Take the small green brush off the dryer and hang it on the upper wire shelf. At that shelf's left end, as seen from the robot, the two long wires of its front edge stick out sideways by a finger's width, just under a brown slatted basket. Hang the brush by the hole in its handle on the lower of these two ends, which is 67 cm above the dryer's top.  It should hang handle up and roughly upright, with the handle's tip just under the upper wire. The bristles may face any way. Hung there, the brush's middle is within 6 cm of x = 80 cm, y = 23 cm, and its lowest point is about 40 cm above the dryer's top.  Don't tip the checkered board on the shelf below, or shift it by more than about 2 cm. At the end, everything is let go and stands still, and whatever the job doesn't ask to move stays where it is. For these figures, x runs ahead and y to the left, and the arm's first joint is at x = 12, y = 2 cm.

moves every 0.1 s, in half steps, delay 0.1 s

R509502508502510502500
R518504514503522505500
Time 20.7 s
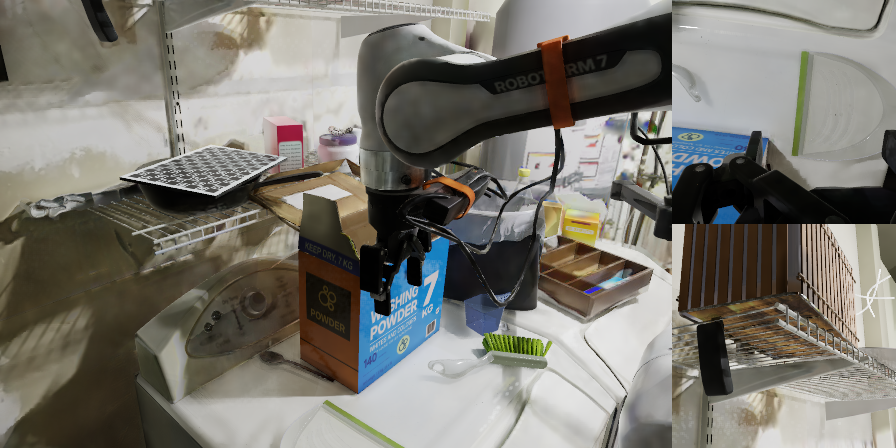C521 R522584391508600502442506419087e613508320

R544512535506552511500
R567522552510578520500
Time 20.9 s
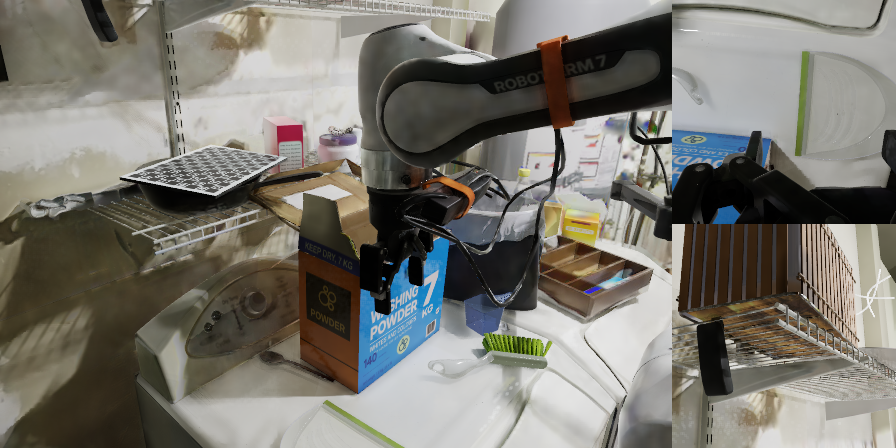C521 R523584392508600501437506422087e613508319

R594534568511606529500
R610542573511622535500
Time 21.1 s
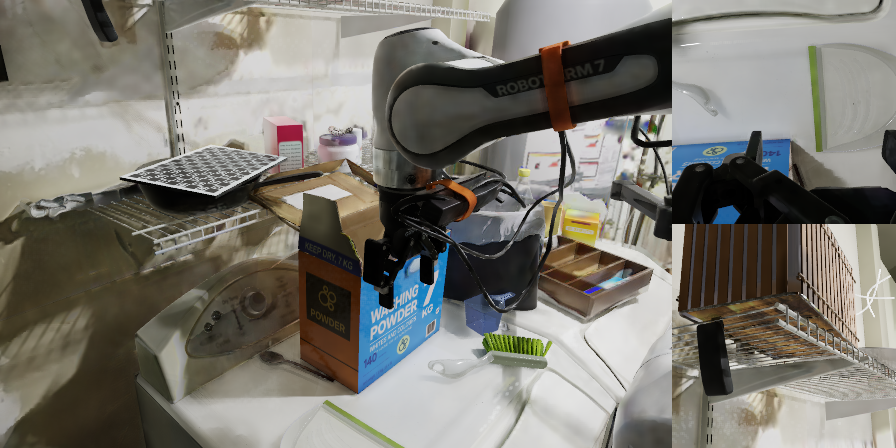C521 R527586398505600502423505436087e613509317

R616550570509632538500
R615554568506636542500
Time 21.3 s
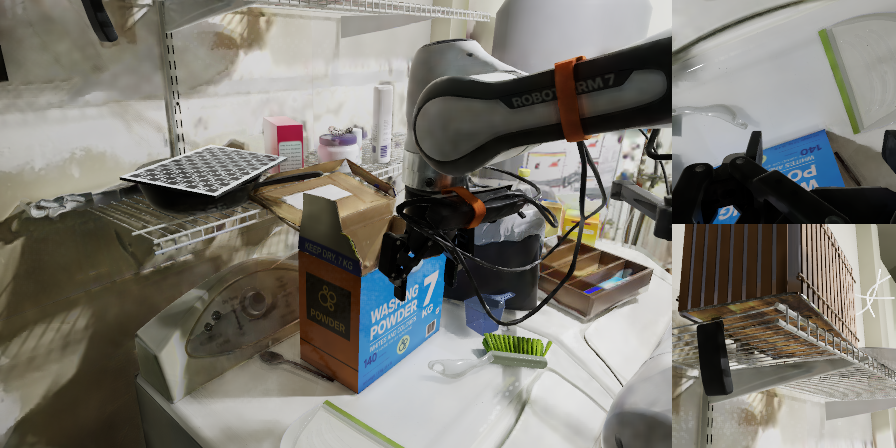C521 R535589404499600504407500463087e614512311

R609564565499638545500
R603570564495638546500
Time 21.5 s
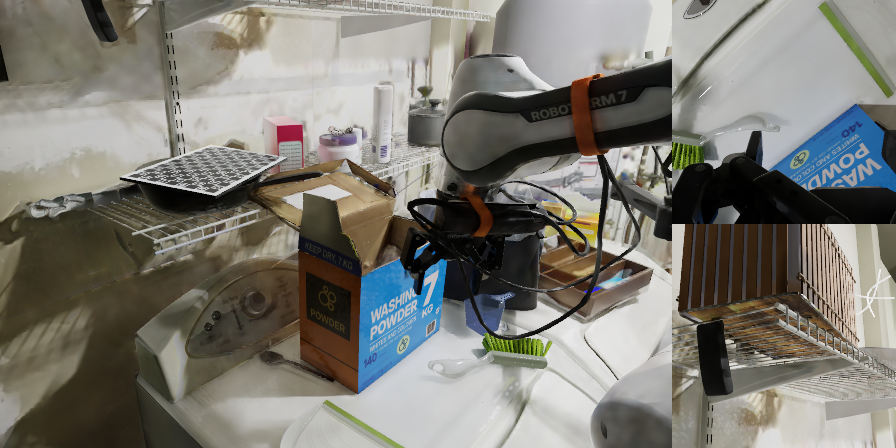C521 R543592411491599507400492496087e612514305

R598580562489638547500
R592588561484636548500
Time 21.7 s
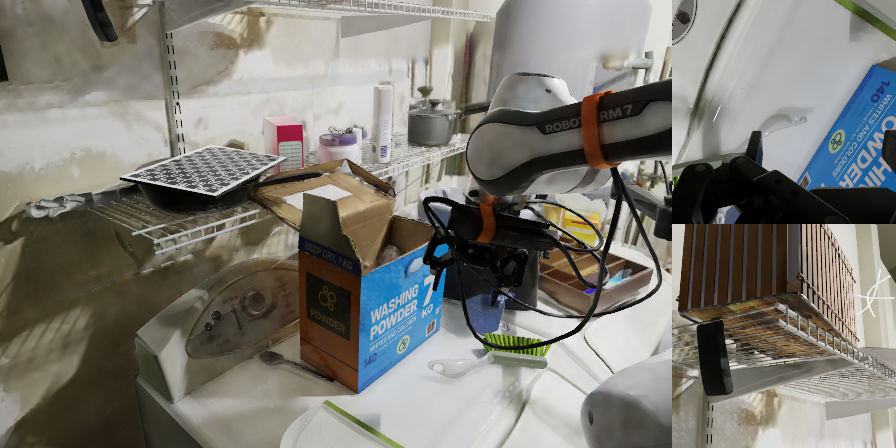C521 R552597416483598509407481530087e609516300

R581592555480628547500
R571594551477620544500
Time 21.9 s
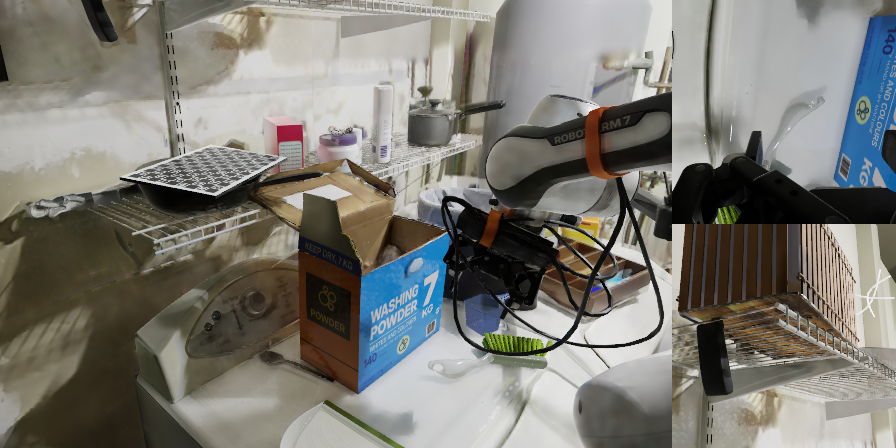C521 R559603421475596513425473560087e605515299

R556590544476598538500
R547586538478578530500
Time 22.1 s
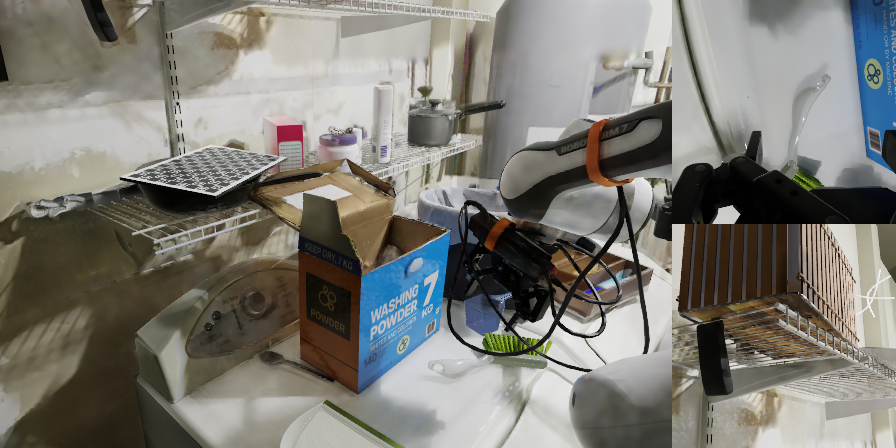C521 R564610425469594516448469580087e602514301

R533568529483552521500
R522552521489532512500
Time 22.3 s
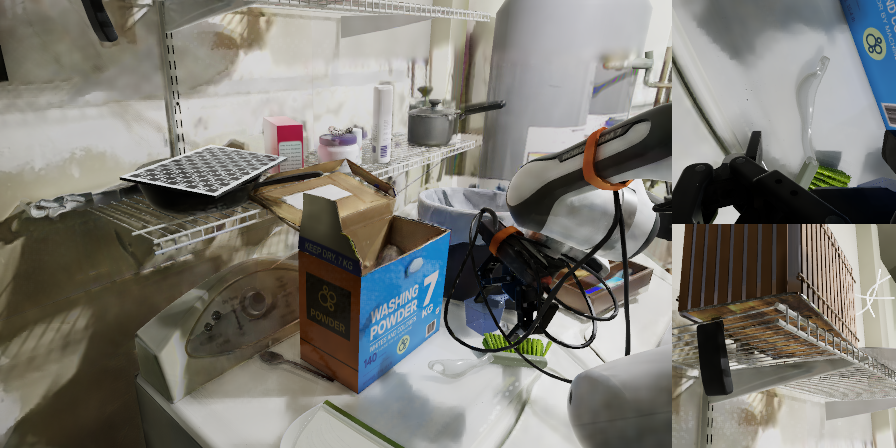C521 R568616427465592518466470589087e601511306

R512530513494518507500
R505514507497512504500
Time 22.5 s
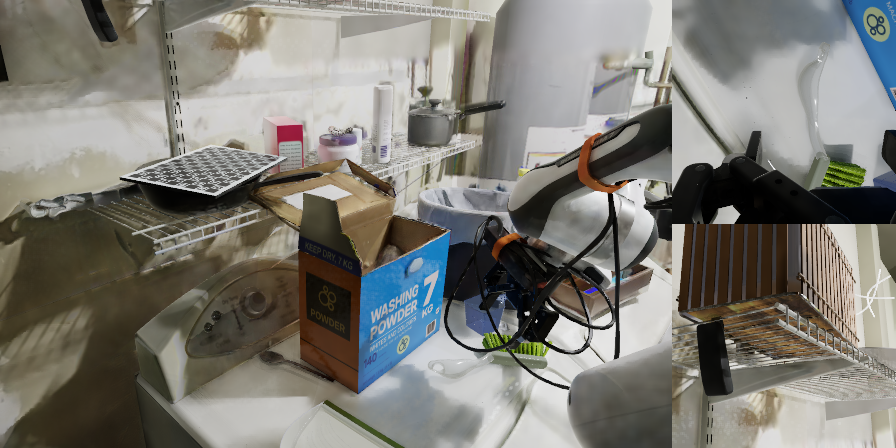C521 R570620429464592517473472592087e600509310

R499504504499508504500
R497498504499506504500
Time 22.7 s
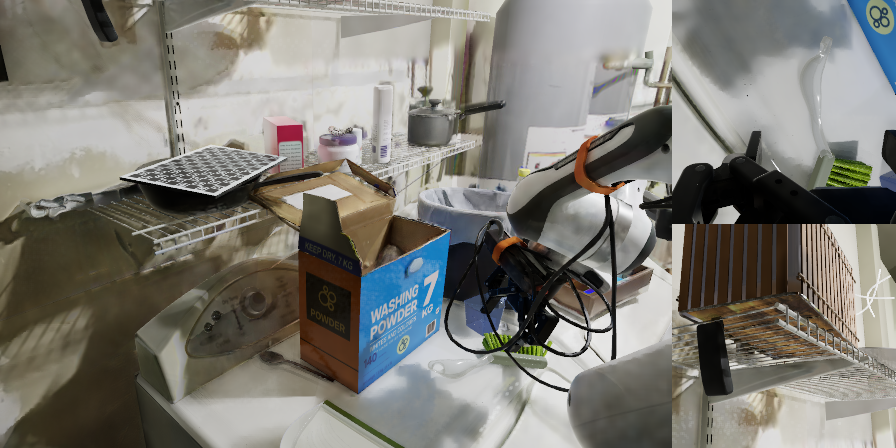C521 R570621429464592517475473593087e600508312

R497496504501506504500
R497498504501506504500
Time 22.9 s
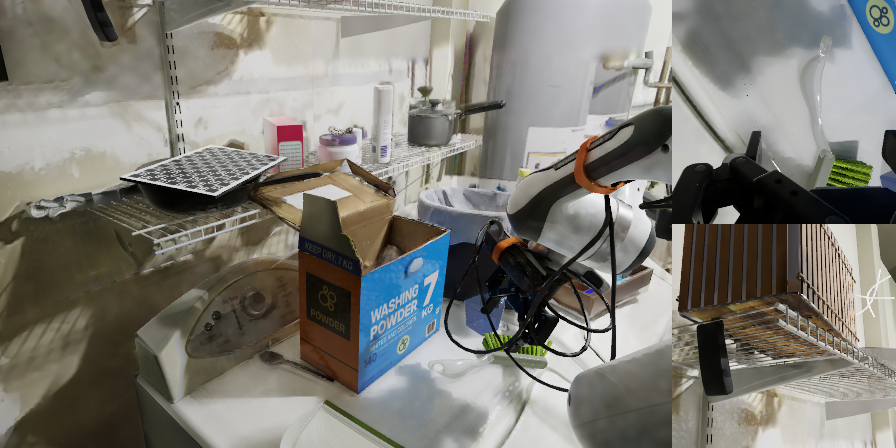C521 R570621429464592517475473593087e600508312

R497498504
hold
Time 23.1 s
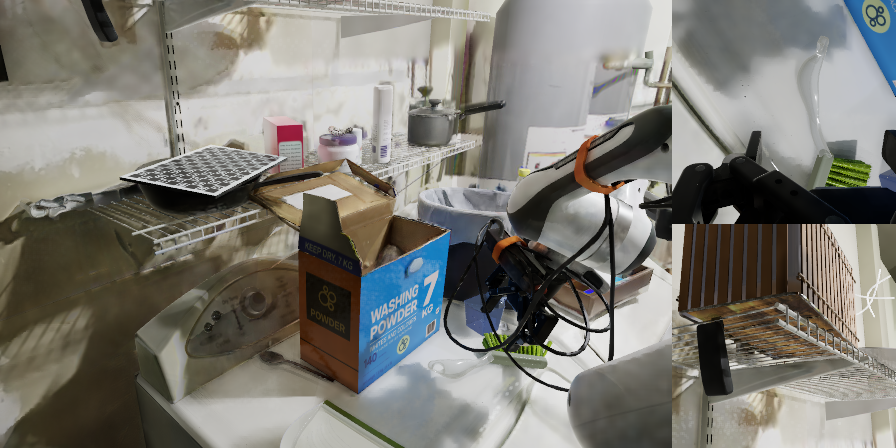C521 R570621429464591518477472593087e600508312

hold
R496500497
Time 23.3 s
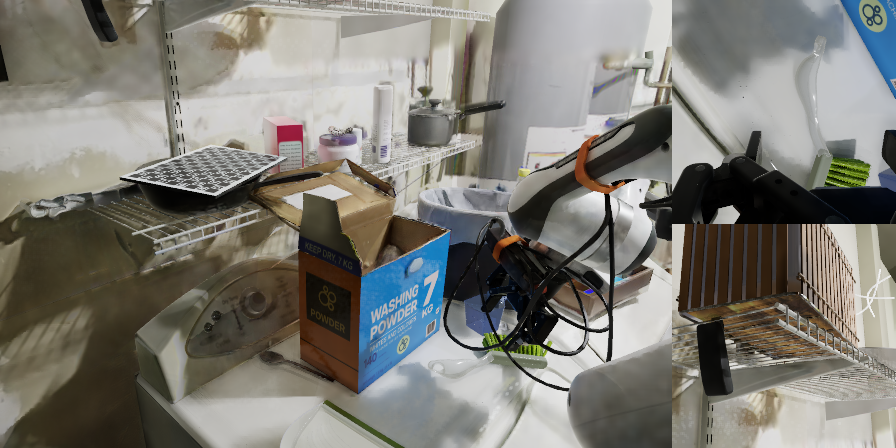C521 R570621430463591518478472593087e600508312

R496500497
R496500497
hold
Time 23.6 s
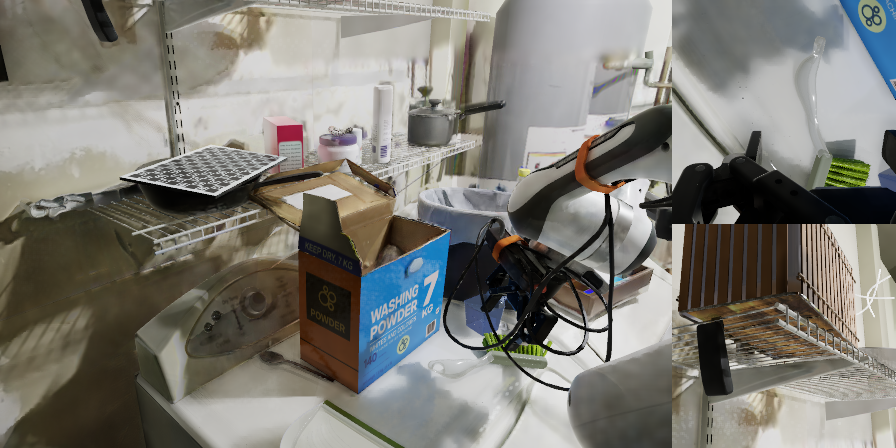C521 R570621430463591518478472593087e600508312

hold
hold
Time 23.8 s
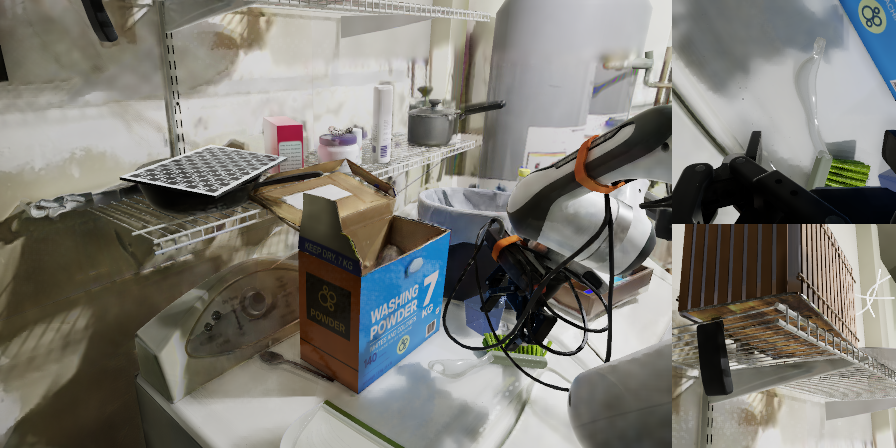C521 R570621430463591518478472593087e600508312

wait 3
R492508498
R484518499
R465544501502500498500
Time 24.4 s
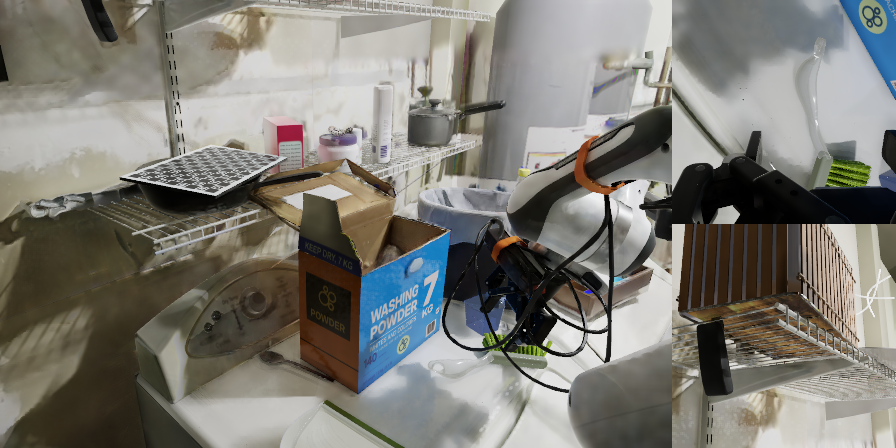C521 R569621430463591519478472593087e601508312

R450568504
R449588510501500494500
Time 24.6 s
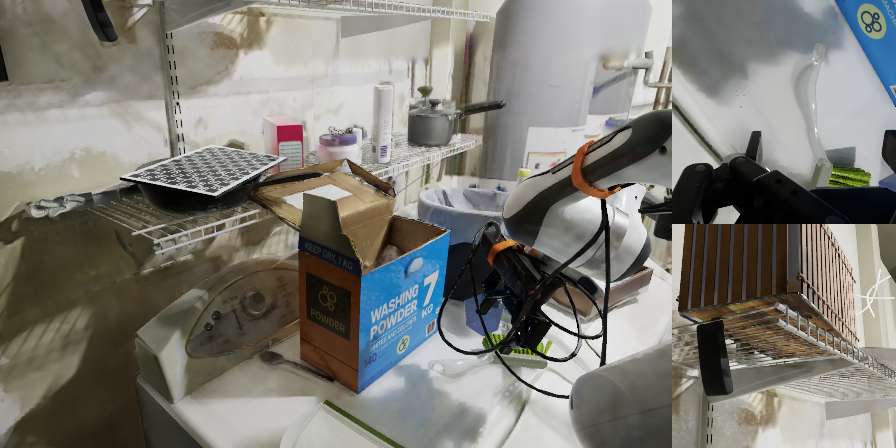C521 R567623430462590521479470593087e602507314

R456602516499498494500
R472596519497496493485
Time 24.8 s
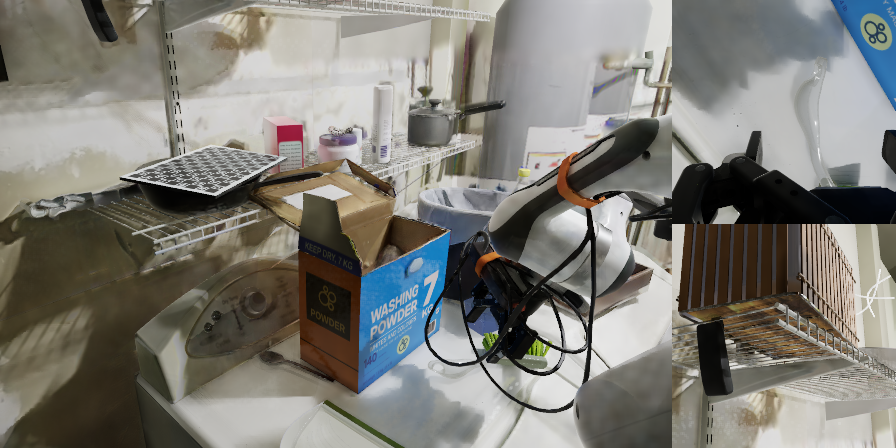C521 R562628430462590522481469593087e603506320

R485586522495496493485
R493570525498496491473
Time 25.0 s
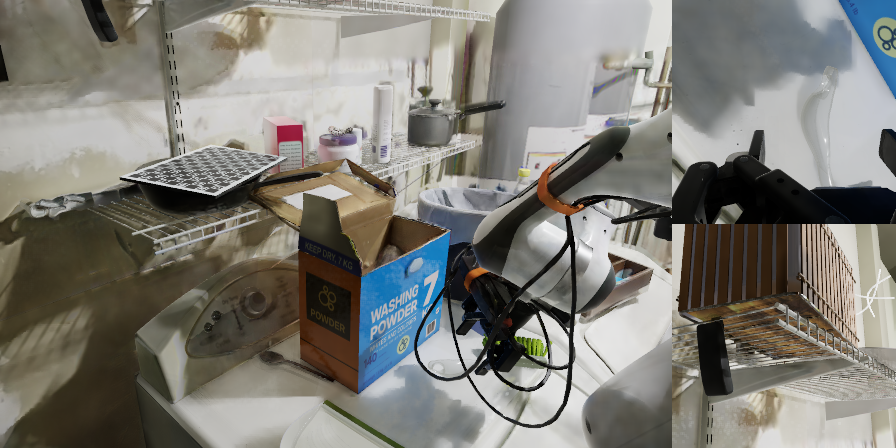C521 R559634429462590522481469593079e603504329

R494554529499494494483
R494542529499494494475
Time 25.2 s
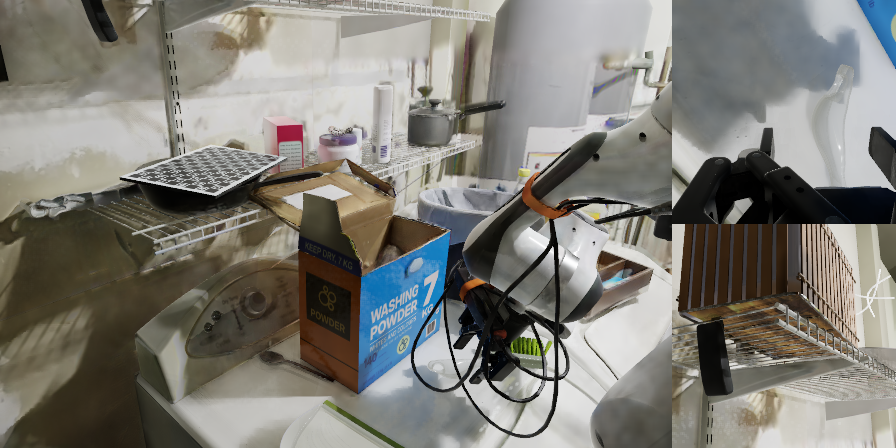C521 R558639429463590521481470594068e602503336

R494534529499494494483e451494572
R499522526501494494480e455496550
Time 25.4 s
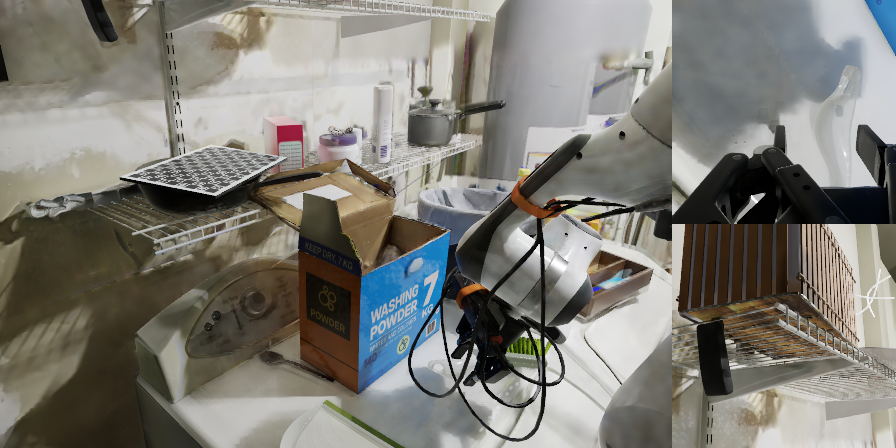C521 R557642430463591521481471594051e601502341

R501514525501494494488
R500508520501494494490
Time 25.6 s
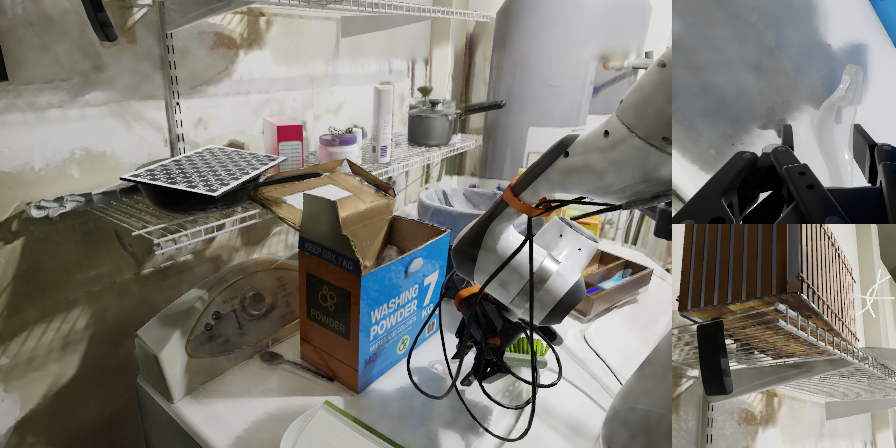C521 R557643431463591521481471594041e599502344

R500506518501494496500
R503504517503494496500
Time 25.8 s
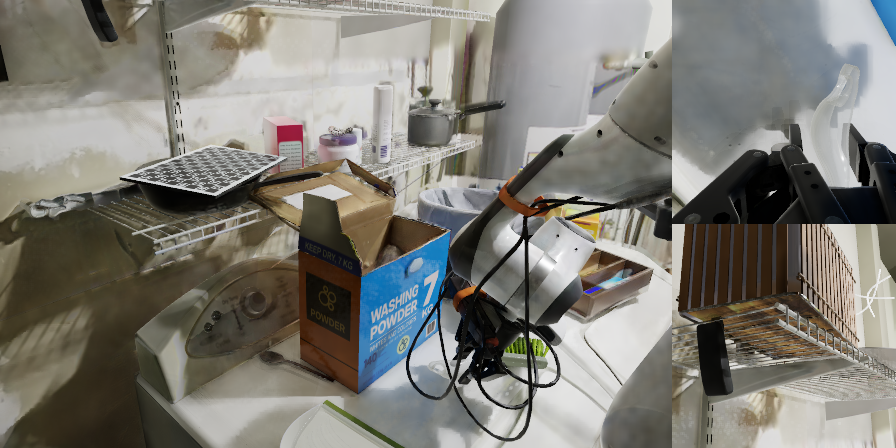C521 R557644431464591520480471594035e598502345

R503504517
R503504515
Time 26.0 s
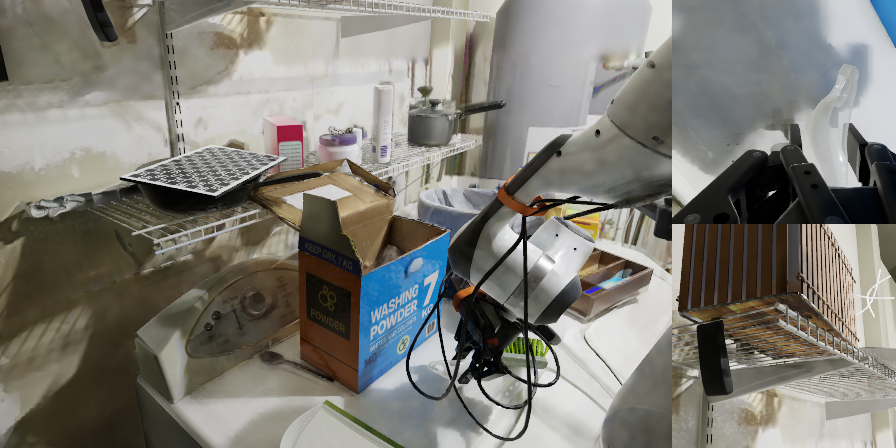C521 R557644432464591521480471593036e597502345

R502504511
R501504504
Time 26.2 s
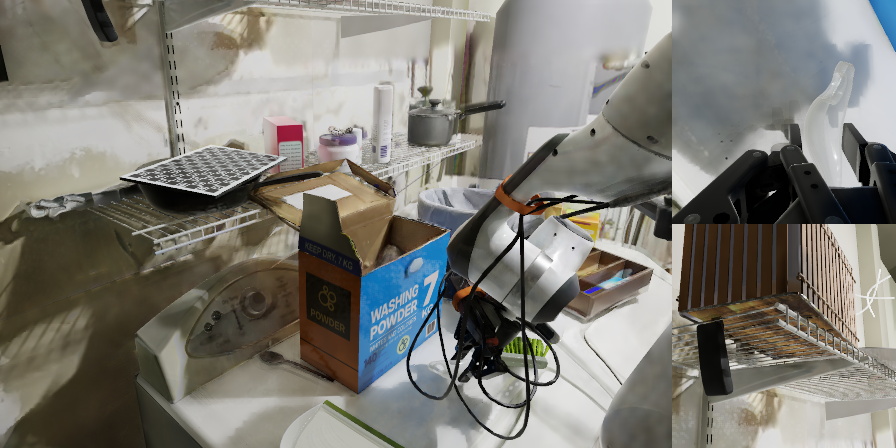C521 R557644433465591521478470593036e596502346

hold
hold
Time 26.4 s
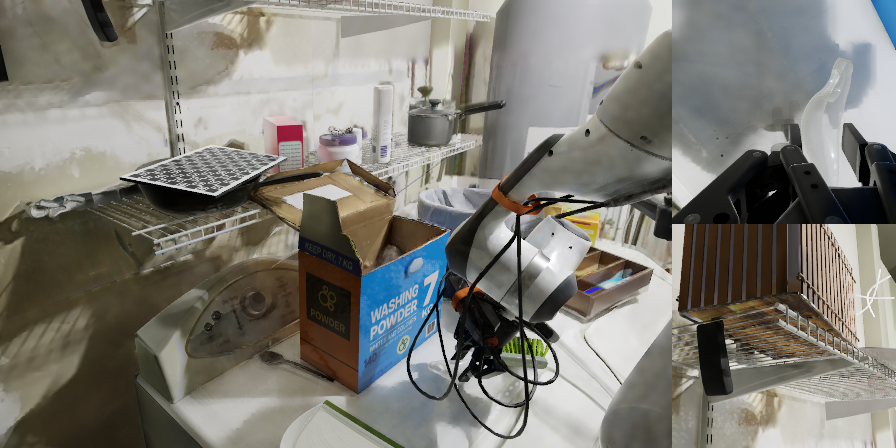C521 R557644434465591521477470593036e595502347

R498498498500500502464
R496496497500500502464
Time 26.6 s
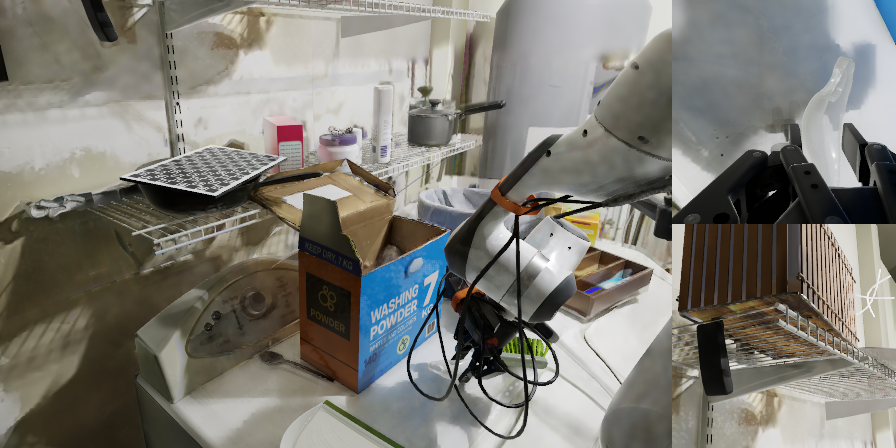C521 R557645434465592521477470593034e595502347

R496496497500500502467
R496496497500500502477
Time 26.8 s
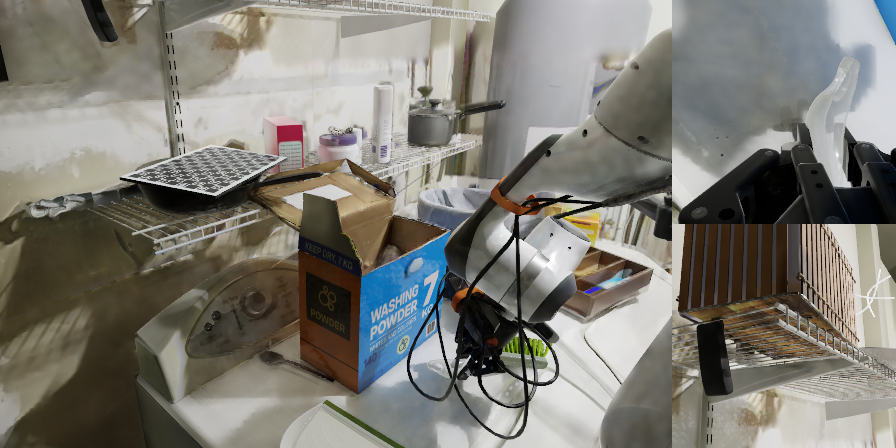C521 R557645434465592521477470593022e595502347

R496496497500502502479
R496496497500502502479
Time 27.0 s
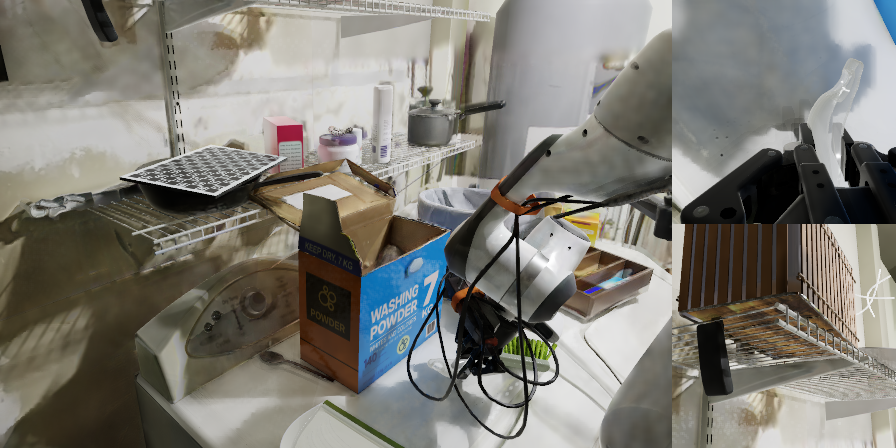C521 R557645434465592521477470593020e595502347

R496496497500500502479
R496496497
R496496497
R498496498
R498498498
hold
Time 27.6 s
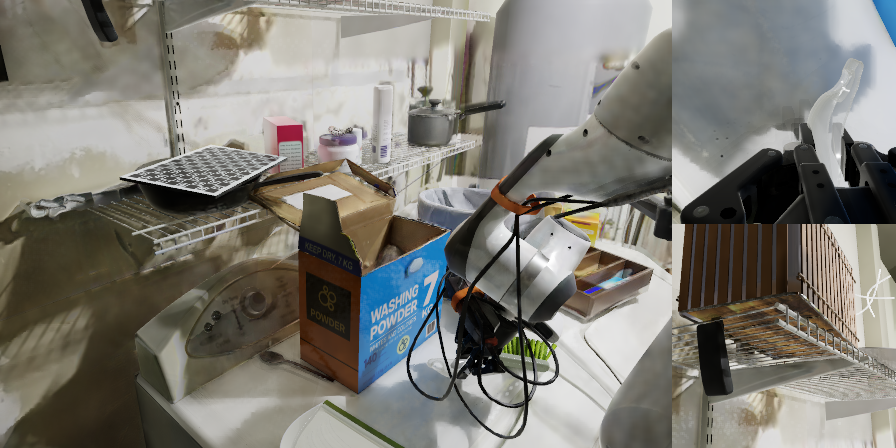C521 R557644434465591521477470593020e595502347

hold
hold
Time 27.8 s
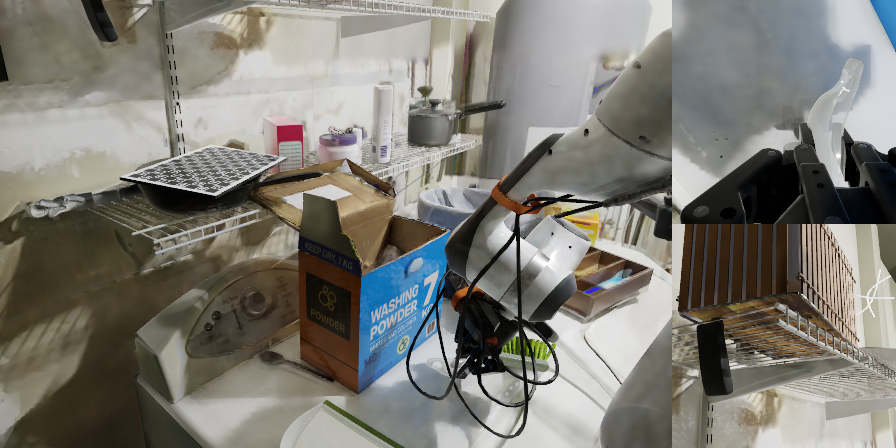C521 R557644433465591521477470593020e595502347

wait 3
R503486495
R504468493
R507424485500500502490
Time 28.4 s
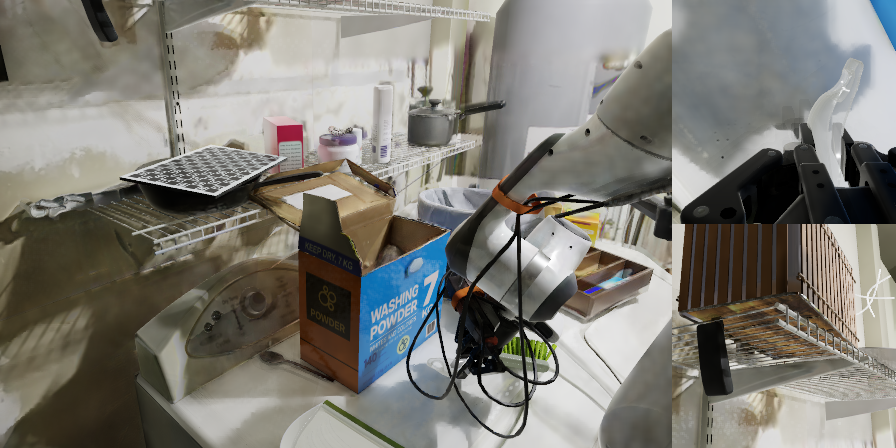C521 R557644433465591520478471593020e596502346

R509382477
R509340465498504510490
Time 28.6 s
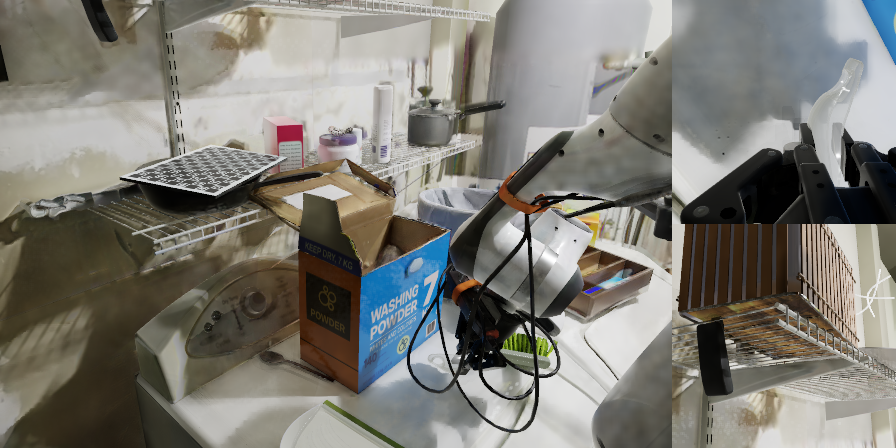C521 R557640433464592519477472593020e597502340

R509312457497506516490
R504300448495508525490
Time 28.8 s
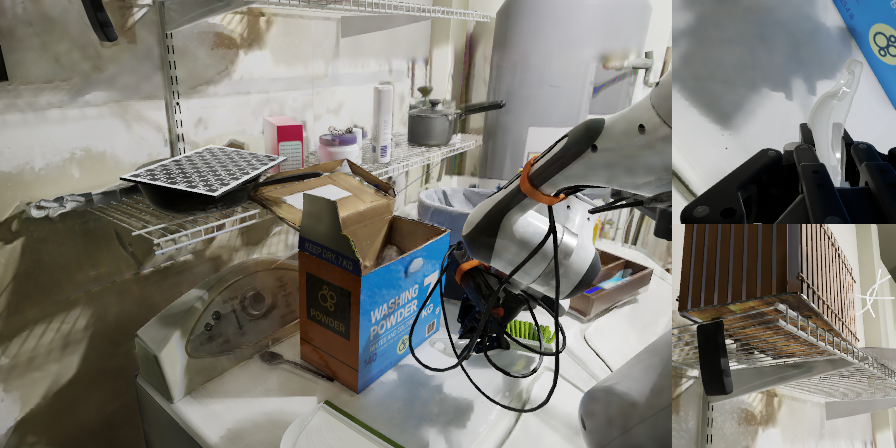C521 R557629432462591517479473594020e599504327

R497296446491508533490
R484298448488508540490
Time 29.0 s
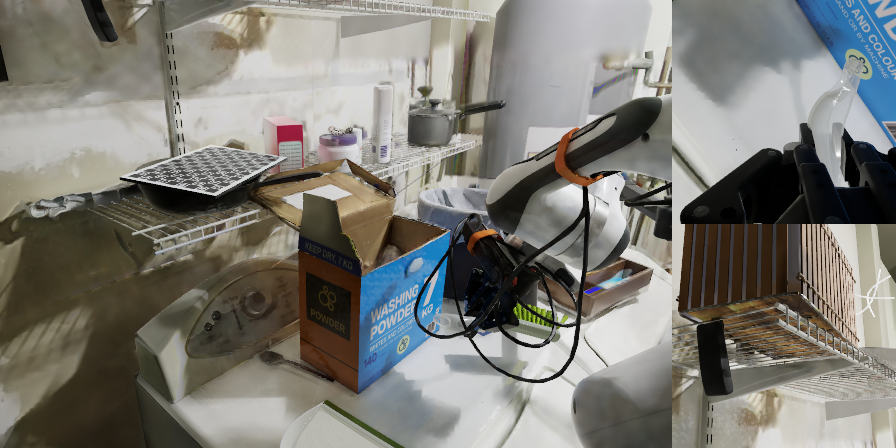C521 R557615428455588516482474595020e601509311

R477304451483508544490e517566397
R469310453480508547490e518552430
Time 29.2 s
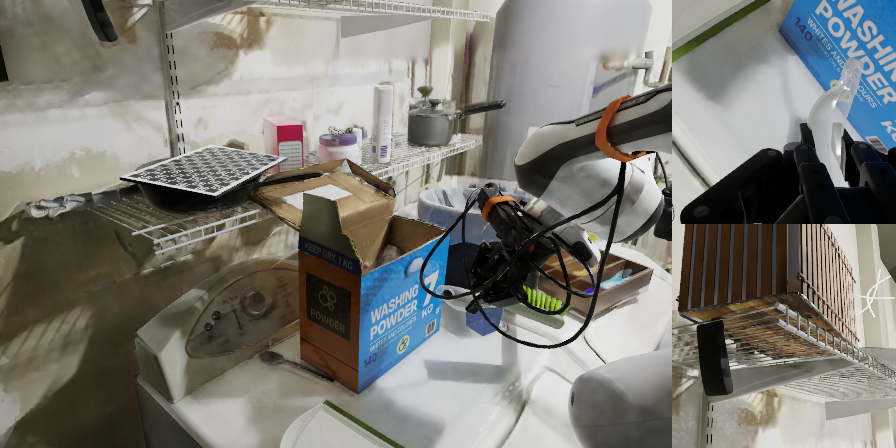C521 R555600424446583514487475596020e603515299

R460312457480508549490
R449314459480508549490
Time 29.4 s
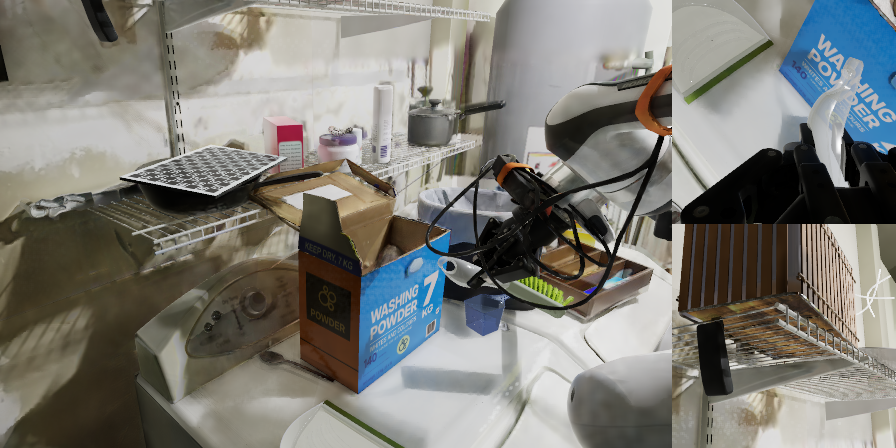C521 R553586419436576512491477597020e605520293

R441316460482506549490
R429320457482506547490
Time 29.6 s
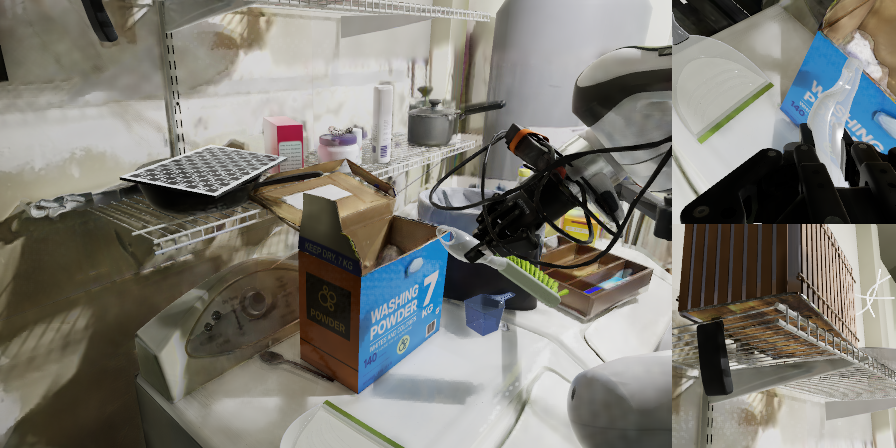C521 R549572416427568510495480598020e606523289

R421324456484506548490
R413328454487504546490
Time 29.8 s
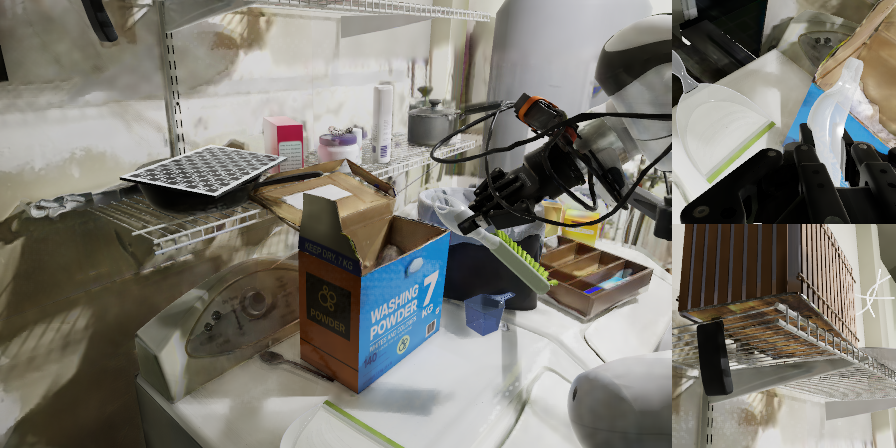C521 R544559412419558509499482598020e608526286

R406332452489504543490
R395338452490506539490
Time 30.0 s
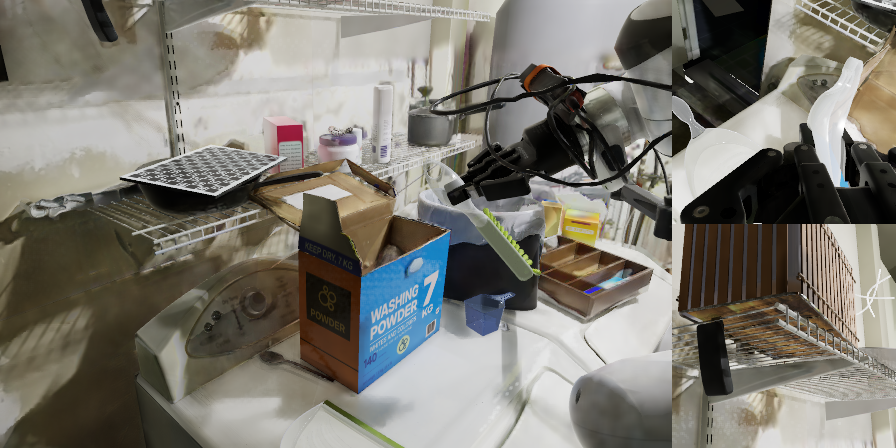C521 R538546408412547509501484599020e610530284

R389344455492508537490
R381352464495512536490
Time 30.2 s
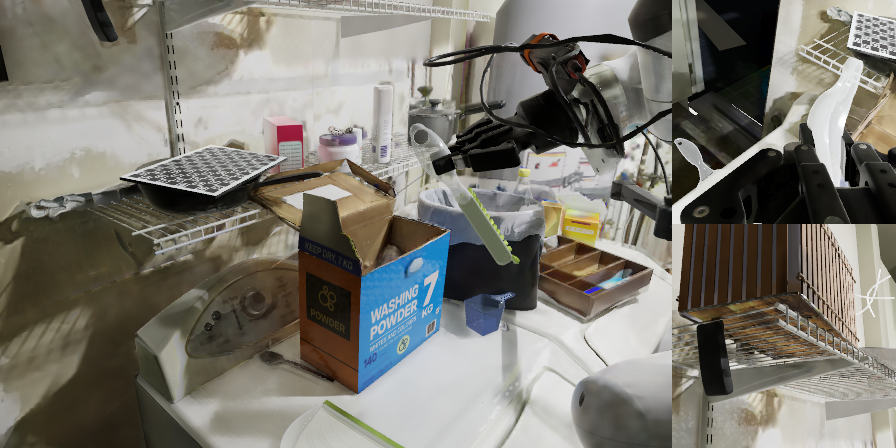C521 R530534403408538508502485599020e612533282

R374360468497514534490
R363372470500516533490
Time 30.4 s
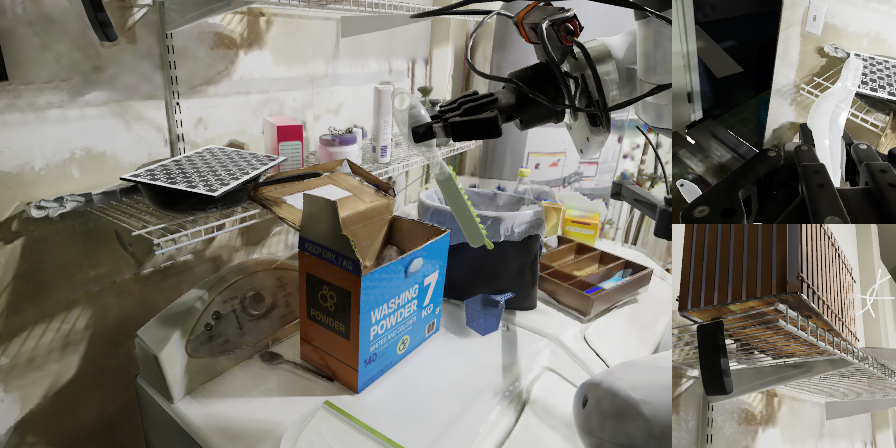C521 R521523398405529509505485599020e613535280

R355380473500518531490
R344394475501520527490
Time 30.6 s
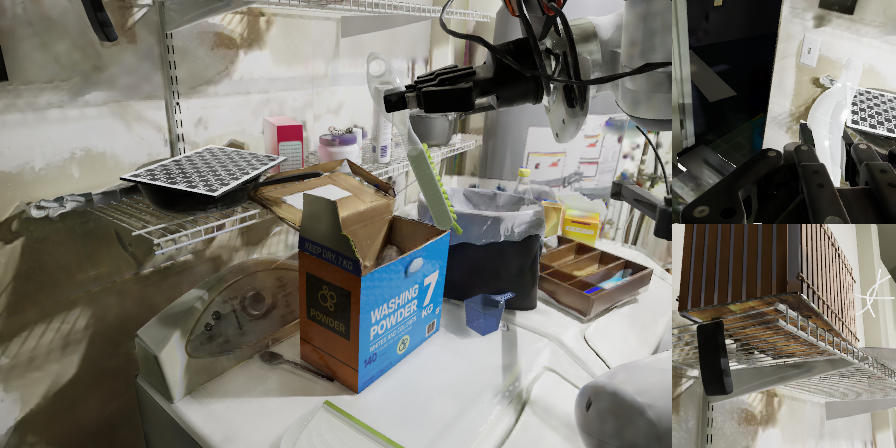C521 R512513395403520512509484598020e613537279

R335406477501522525490
R324422483503524523490
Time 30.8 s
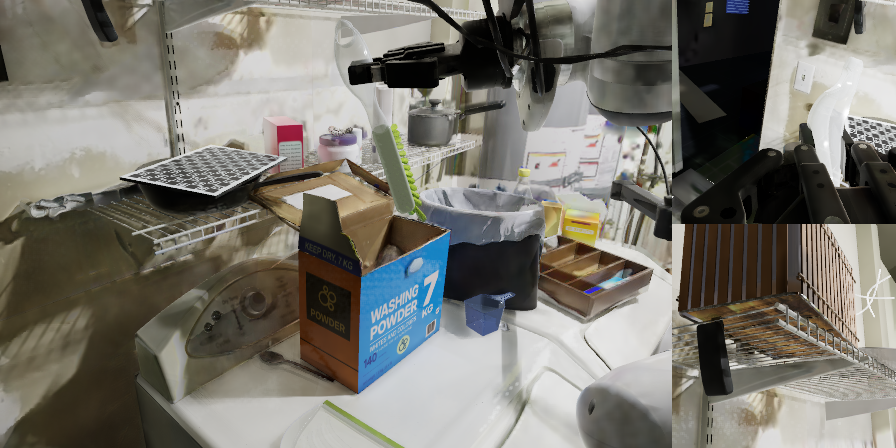C521 R501505390402512516514482597020e612537278

R314434489504524521490
R305448506504526519490
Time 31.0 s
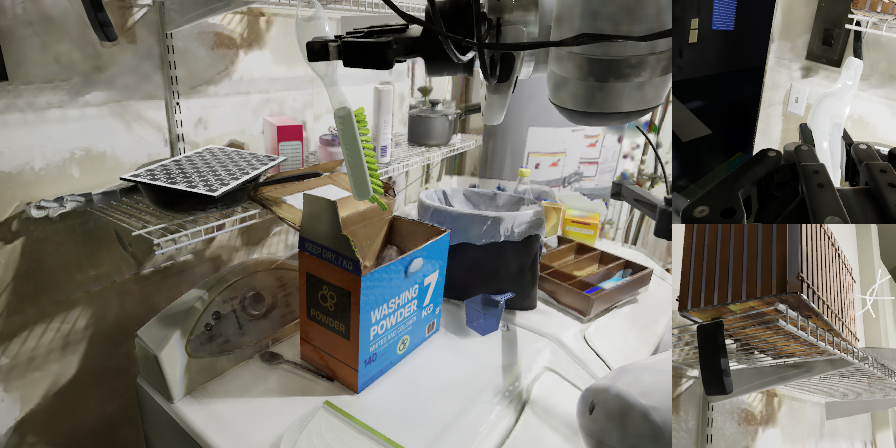C521 R489499386403505522520481596020e608537277

R300456523505526517490
R296462551505530517490
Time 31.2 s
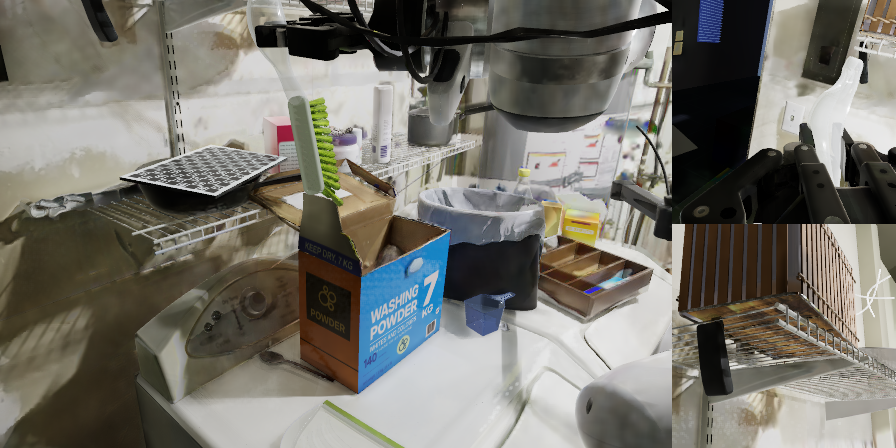C521 R476496382404500527527479594020e602536277

R292466572503532517490
R297470598503532517490e289444576
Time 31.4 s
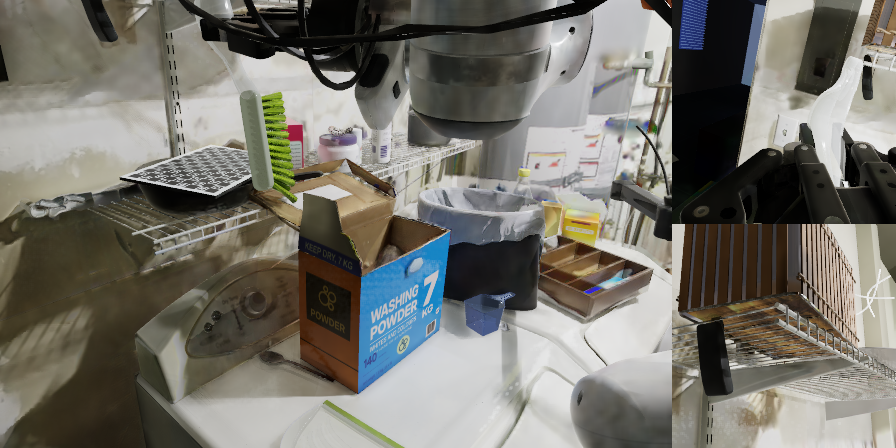C521 R462495382406495533534477591020e591533277

R302470613500532518490e280464588
R324472626499528516490
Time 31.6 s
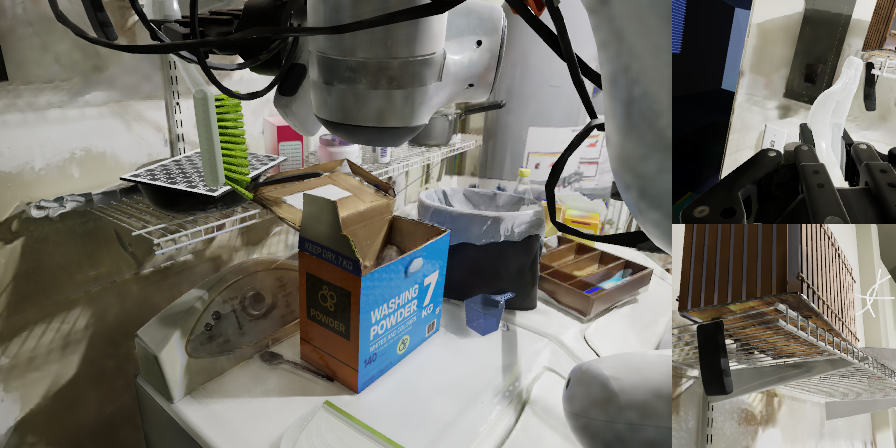C521 R447495387409492540541476588020e576532280

R342472627499526516490
R377470616497518516490
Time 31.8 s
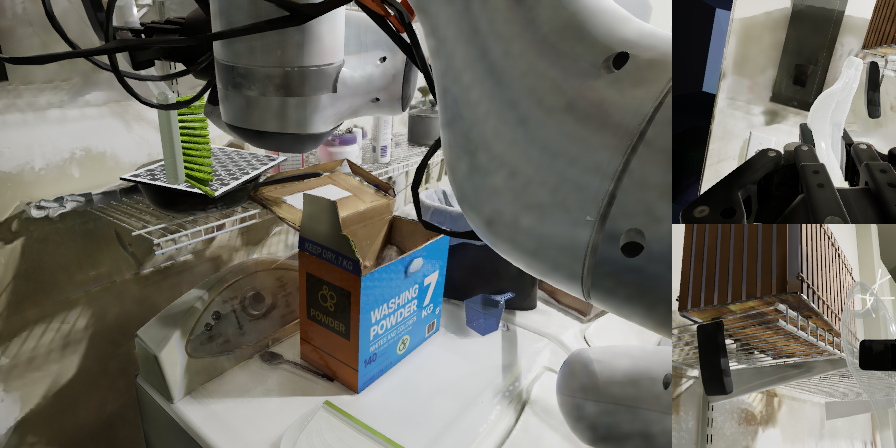C521 R434496395412489546547475585020e560532285

R402466601497514516490
R437462571495508513490
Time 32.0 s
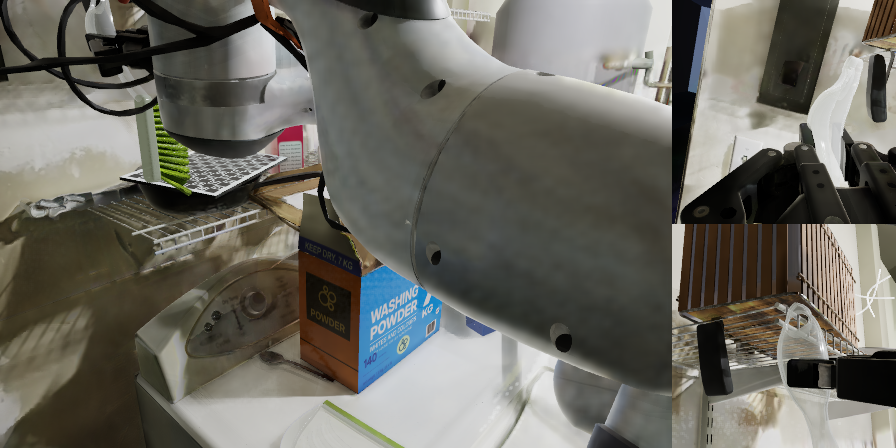C521 R424498404414488550551475582020e548534291

R460456547495506513490
R481454523495504513490
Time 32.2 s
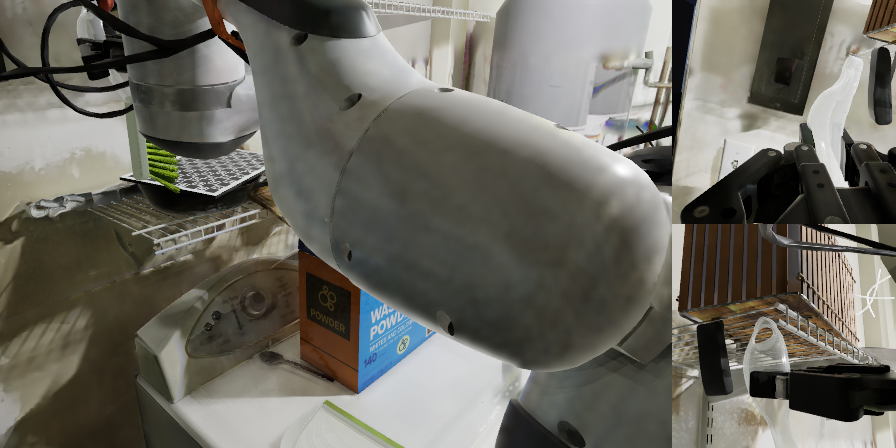C521 R418499410415488551552475581020e541535296

R494454509495502513490
R503456505494502511490
